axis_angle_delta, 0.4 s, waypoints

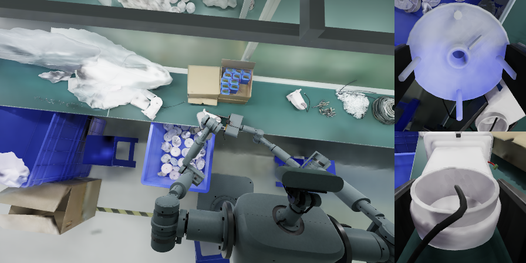R 508 194 440, 23 95 -22, 97 -24 0, 56. L 409 275 511, 0 0 -100, 91 42 0, 71. Camera 220 294 1560, 17 2 -99, 11 -99 0

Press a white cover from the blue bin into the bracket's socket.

right position: 0.0 0.0 0.0; rotation: 0.13 0.75 -0.65 0.1; gripper: 1.6
left position: 6.8 -4.8 5.3; rotation: -0.01 0.02 -1.00 11.3; gripper: 6.0
